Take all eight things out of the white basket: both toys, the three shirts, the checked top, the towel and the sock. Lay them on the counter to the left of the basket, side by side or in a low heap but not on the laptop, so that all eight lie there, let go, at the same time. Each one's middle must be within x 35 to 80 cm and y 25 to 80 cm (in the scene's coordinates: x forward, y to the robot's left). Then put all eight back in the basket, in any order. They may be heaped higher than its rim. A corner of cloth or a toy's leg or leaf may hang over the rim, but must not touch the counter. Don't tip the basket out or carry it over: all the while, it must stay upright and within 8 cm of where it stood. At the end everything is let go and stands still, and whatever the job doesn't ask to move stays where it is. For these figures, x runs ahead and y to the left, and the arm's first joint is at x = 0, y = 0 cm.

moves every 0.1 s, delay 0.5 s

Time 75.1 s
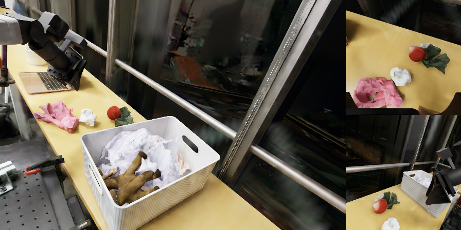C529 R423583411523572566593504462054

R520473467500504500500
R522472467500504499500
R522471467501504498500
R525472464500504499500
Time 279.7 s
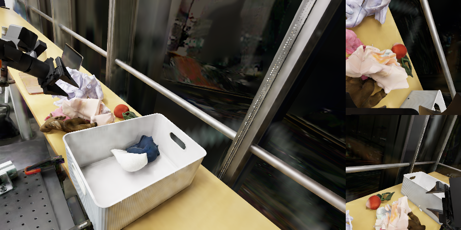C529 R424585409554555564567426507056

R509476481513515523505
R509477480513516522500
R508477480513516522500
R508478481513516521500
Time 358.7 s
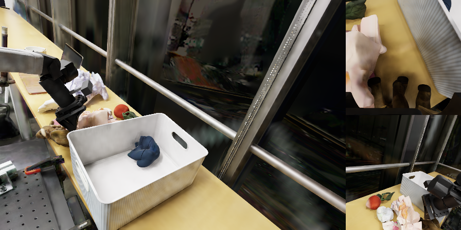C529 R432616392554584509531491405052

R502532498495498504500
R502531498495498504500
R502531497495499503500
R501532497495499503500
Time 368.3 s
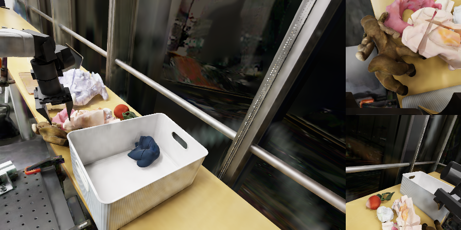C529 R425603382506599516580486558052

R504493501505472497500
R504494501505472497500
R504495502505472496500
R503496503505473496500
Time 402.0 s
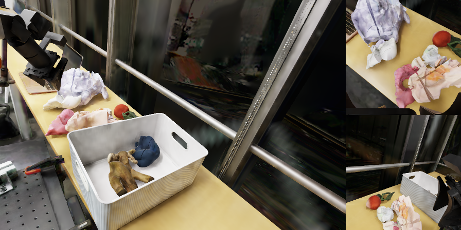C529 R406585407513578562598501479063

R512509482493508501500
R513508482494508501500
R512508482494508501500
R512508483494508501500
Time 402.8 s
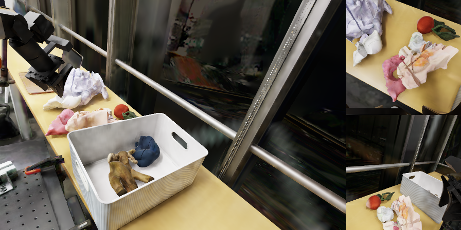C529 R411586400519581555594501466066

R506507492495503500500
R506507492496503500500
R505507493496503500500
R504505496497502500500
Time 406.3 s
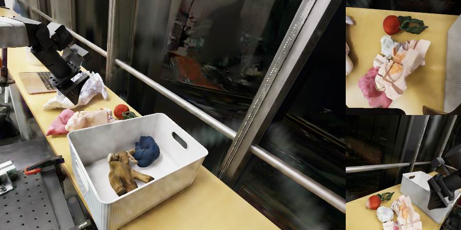C529 R426590402537582543574501433072

R508504498498508500500
R510505498498509500500
R508505497498507500500
R505506494497505501500
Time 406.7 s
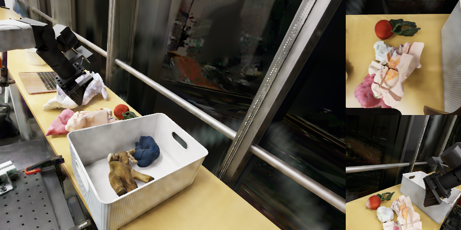C529 R429591403541582540569501428072

R502504493497503501500
R501503494498502500500
R501503495
R501503495
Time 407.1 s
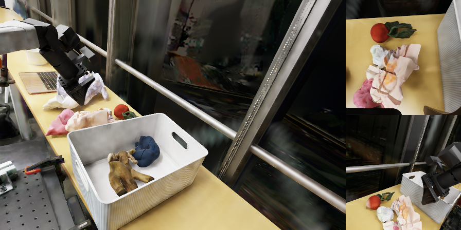C529 R431591405543582538564502423072

R500503496
R500503496
R500502497
R500501497
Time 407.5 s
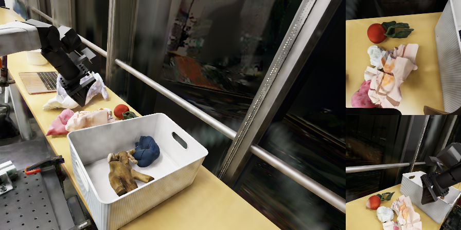C529 R432592404544582536562501422072

R500497499
R500497500
R500496500
R500496500
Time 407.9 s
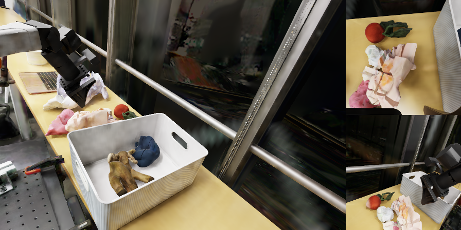C529 R432593404544583535562500421072

R500496500
R500496500
R500496500
R505499505503503500500
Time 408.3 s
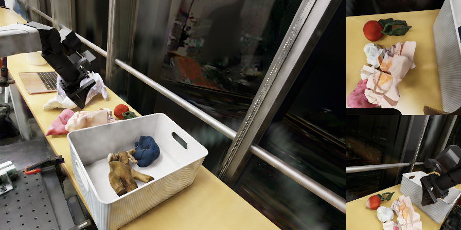C529 R432594403544583534562499421072

R511503510506507500500
R517506517509510500500
R522510523511512500500
R524516527512513500500
R524522530513513500500
R524530533512513500500
R524536533512513501500
R517533526508509501500
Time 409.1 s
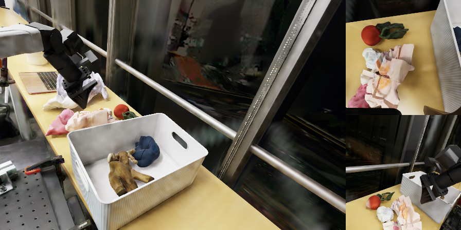C529 R435593404547581535555505417072

R513537521505506502500
R510536518502504502500
R508536517502503502500
R506532514
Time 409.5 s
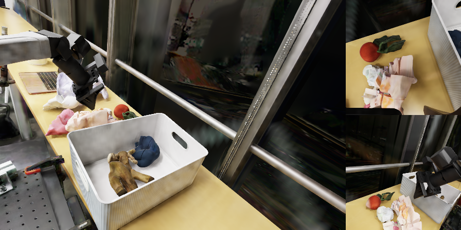C529 R442596411552576539544515411071

R505528512
R504525510500501502500
R503527510
R502529508
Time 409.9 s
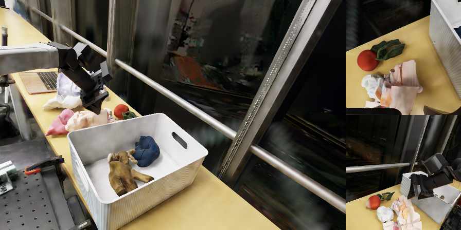C529 R445604415553576538538519410071

R502527509
R502523509
R503522510
R502525509499499502500
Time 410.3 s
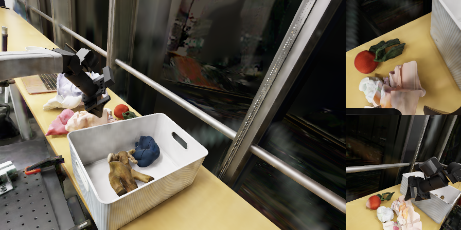C529 R447607416553576538537520409071

R501526507498499502500
R500525506498499503500
R500519506
R500513506500499502460
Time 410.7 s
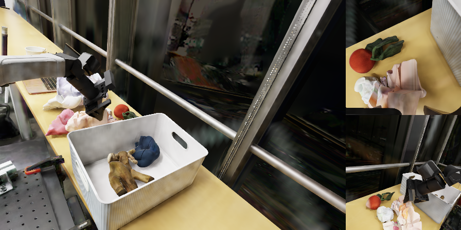C529 R447610417553576537536520409071

R499512506500499502460
R499512506500499502460
R498511505500499502465
R498509504500499501487
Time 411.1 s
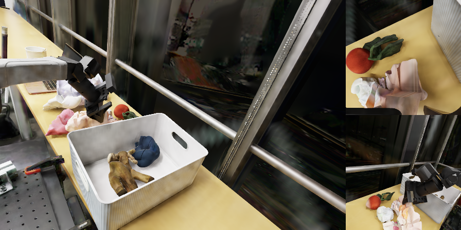C529 R448613417553577536536519409071

R498505503500499501492
R498502503501499501492
R498502502500499501492
R498502501
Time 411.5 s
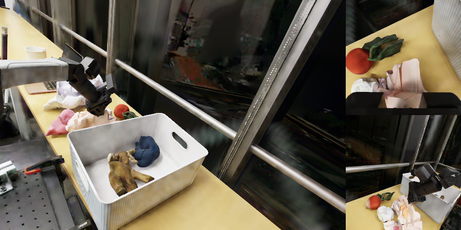C529 R448615418552577536536519409009

R499502500
R499502499
R499501499
R499501499
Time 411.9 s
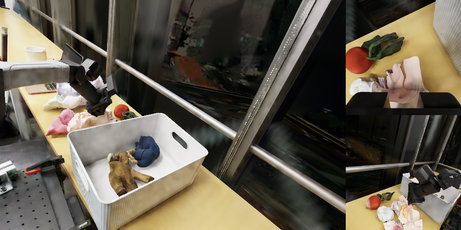C529 R448616419552577537536519409009

hold
R499501499
R499501499
R499501498
R499501498
R499501498
R499501498
R499501498
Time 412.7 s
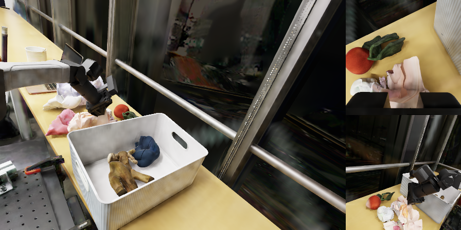C529 R448616419552577537536520409008

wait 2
R499491498501500499492
R499481498502500497492
R499470496503500496492
R499459495504500495492
R499448495505500494492
R499438495506500492492
R500443498507500492493
R501449500507500492493
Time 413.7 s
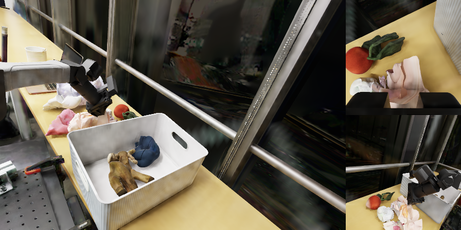C529 R448616419551578537536519409008

R502456502507501493493
R502462502506501493493
R503463502506501493493
R503462503506501493493
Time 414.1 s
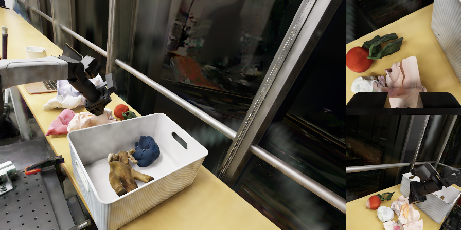C529 R447612417551578536536518409008

R503464503506501494493
R503469503506501495493
R503480501504501497493
R503494500
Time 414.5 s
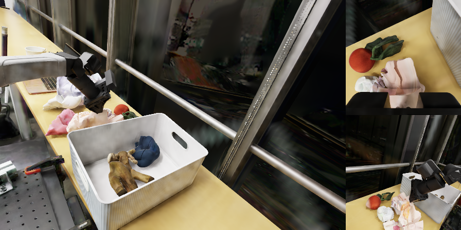C529 R447609416552577536537518409008

R504505501
R503510501
R502510501
R502510501
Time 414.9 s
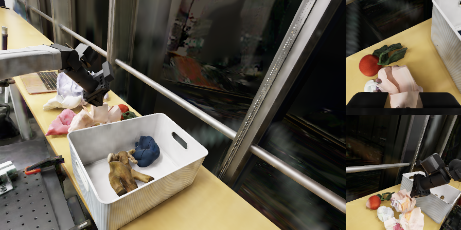C529 R447600417556573540537521410008

R501510502
R501510502
R501510502
R500509502
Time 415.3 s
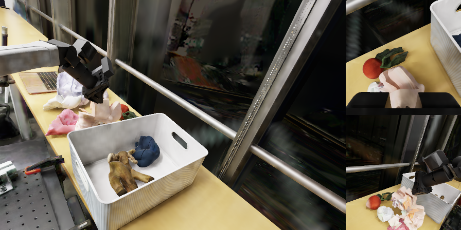C529 R447598417557571541537522410007

R499508501
R499507500
R499505498
R499504498
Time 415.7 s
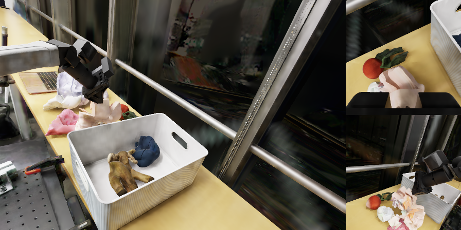C529 R447598417557571541537522410007

R498503498
R499503498
R499503498
R499503498
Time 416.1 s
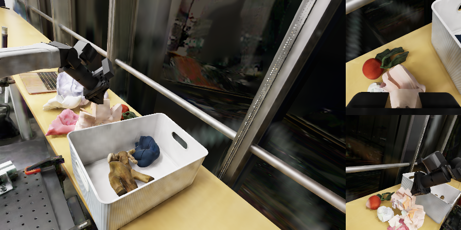C529 R448599418557571541537522410007

R498502499
R498502499
R499502499
R499502498
R499502498
R498502499
R498494496500498499494
R497485493501498498494
R496472490502496496494
R495450488505495494494
R496427487509494491494
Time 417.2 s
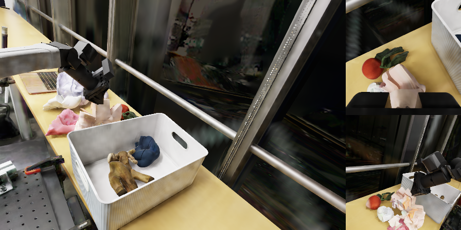C529 R447599418557571541537522410007

R496414486512494490494
R497426490512495491494
R497426488511495490494
R496426486511494490494
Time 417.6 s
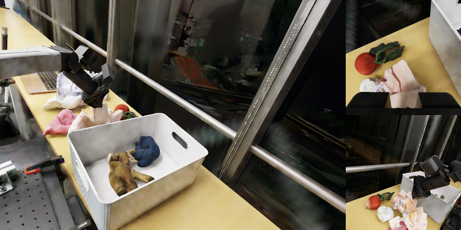C529 R446603415556574537539517409007

R495421484511493489494
R493415481512493489500
R496416477511493489500
R499419473510493489500
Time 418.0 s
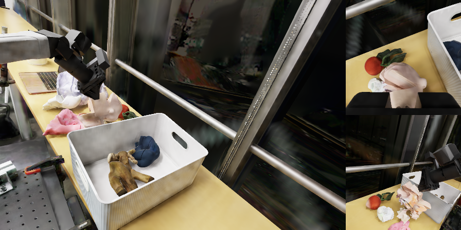C529 R445587411558569544544519412007

R500500500500500500500
R500500500500500500500
R501509502
R501503499
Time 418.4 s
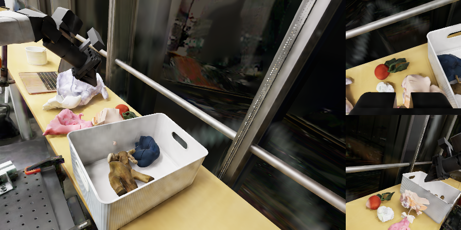C529 R444572407560562551550521416000

R500495499
R500494499
R500494499
R501494499
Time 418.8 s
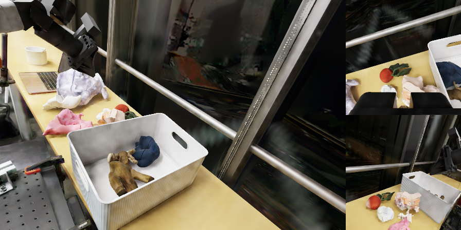C529 R444565405560559555553522418000

R500493499
R500493499
R500492500
R501492500
R501491500
R500491500
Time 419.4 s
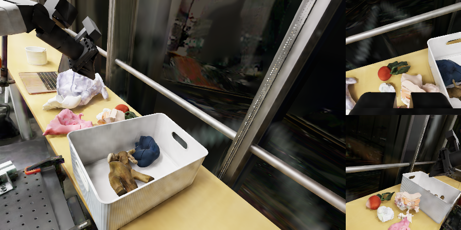C529 R444567405559560554553521418000

R497498497499498500514
R493505494495496502511
R488516491490493504527
R483527488484491505512
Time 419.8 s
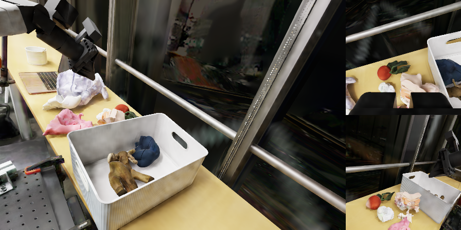C529 R444567405559560553553520418000

R480535485480488507526
R479538485479487507515
R481534490482488506509
R482535493483489506514
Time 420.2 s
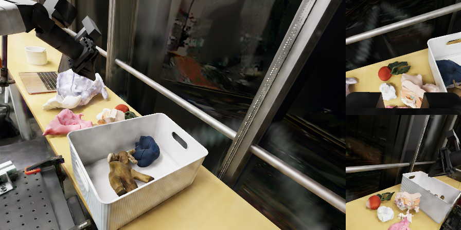C529 R443567405559561554554520418019

R483535495484489506517
R485535496485490506507
R487533496486491506500
R489527498489493504500
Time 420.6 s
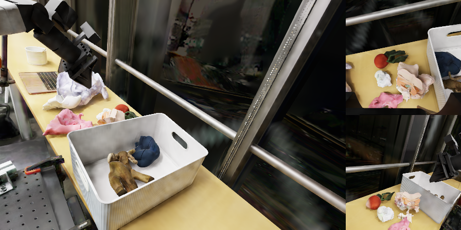C529 R440571401553569550559513420046

R490524498490493504512
R490523499491493504512
R490525498490493504505
R490527498489493504500
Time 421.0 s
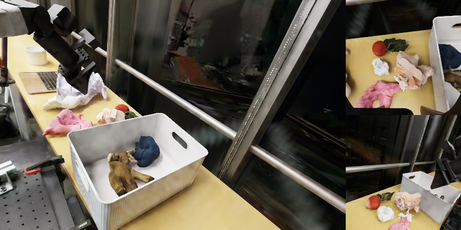C529 R436577398546576546564507424060

R489529497489493505500
R490527498490494504500
R492524499491495504500
R493523499492496503500
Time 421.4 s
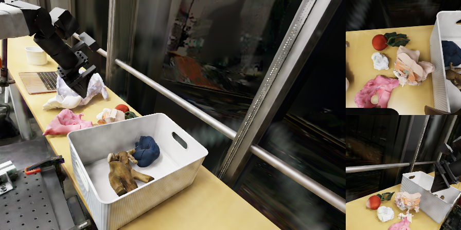C529 R435578398543578545566506426073

R493523500492496503500
R494522500492496503500
R494522500492497503500
R495519500493497503500
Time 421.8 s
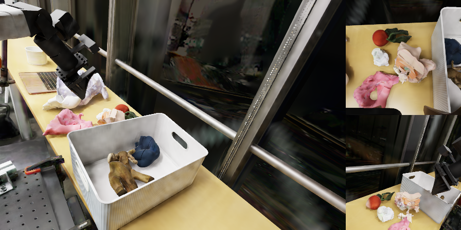C529 R434580397541580544569505428072

R496510500496498502500
R499499501
R501491502
R501492502503500499500
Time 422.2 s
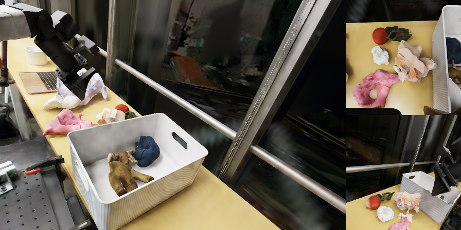C529 R433583397539582542570503429072

R501496501
hold
hold
R503501502500497497500
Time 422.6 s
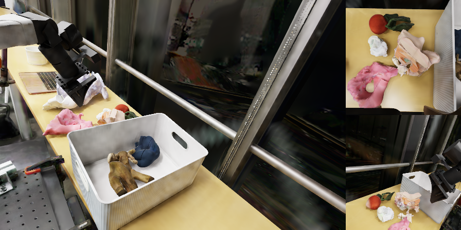C529 R432586397537585538571501430072

R506504504499493494500
R510507507498488491500
R513507510498485489500
R515504513499482486500
R517504515499481485500
